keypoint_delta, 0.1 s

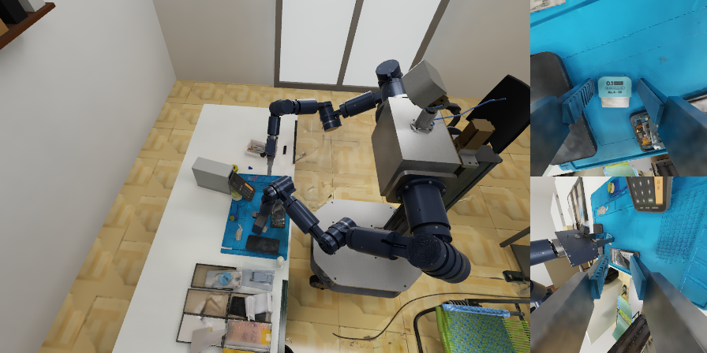R 13 1050 798, -10 67 -73, 8 74 67, 26. L -26 1182 581, -13 99 5, 39 0 92, 51. Camera 1197, -1 80 59, 100 1 0

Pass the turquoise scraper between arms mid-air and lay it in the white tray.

R500500500500503503500497497 L500500501499500494503500502
